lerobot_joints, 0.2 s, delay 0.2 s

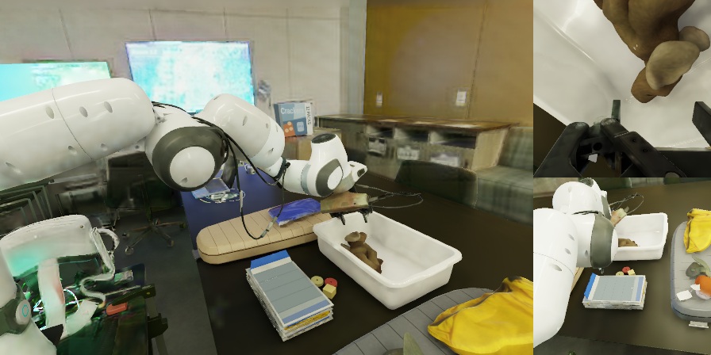R joints 4 76 16 -50 -24 151 -25, 862 197 120, 44 10 -89, -68 69 -25, 69. Camera 299 -452 546, 34 89 -29, 92 -38 -7
{"j1.pos": 4.1, "j2.pos": 76.0, "j3.pos": 16.0, "j4.pos": -50.4, "j5.pos": -24.0, "j6.pos": 151.3, "j7.pos": -25.1, "grip.pos": 79}

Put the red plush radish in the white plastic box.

{"j1.pos": -1.1, "j2.pos": 51.6, "j3.pos": 13.8, "j4.pos": -83.6, "j5.pos": -24.7, "j6.pos": 157.6, "j7.pos": -13.9, "grip.pos": 100}
